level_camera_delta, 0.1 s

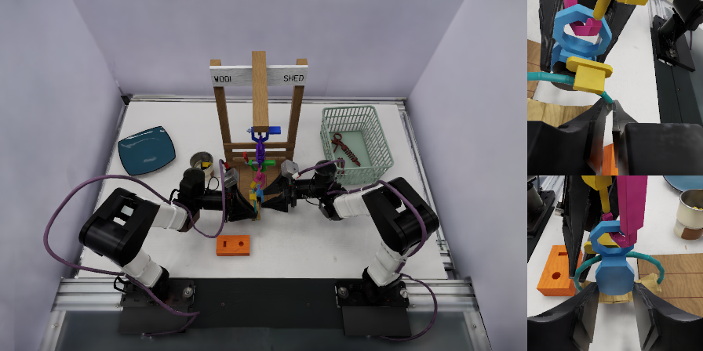R 14 837 419, -100 9 -4, -3 5 100, 34. L -22 845 376, 99 12 0, 6 -45 -89, 6. Camera 956, 1 86 51, 100 -1 0

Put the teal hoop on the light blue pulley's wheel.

R501500502500502500466 L505493500500499500494
